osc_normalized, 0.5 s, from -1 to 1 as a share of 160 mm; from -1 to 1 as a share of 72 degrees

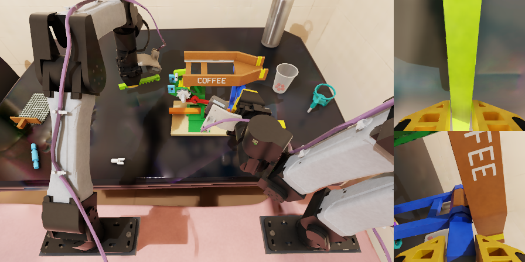R 285 -107 165, 100 -1 -1, 1 -26 97, 21. L 466 226 49, -2 13 -99, -94 -35 -3, 14. Camera -81 11 547, 57 -1 -82, -1 -100 0

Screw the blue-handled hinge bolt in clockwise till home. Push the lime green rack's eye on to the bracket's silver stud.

[-0.010, -0.007, 0.002, 0.124, -0.003, -0.007, 1.00, 0.000, 0.000, 0.000, 0.000, 0.000, 0.000, 1.00]
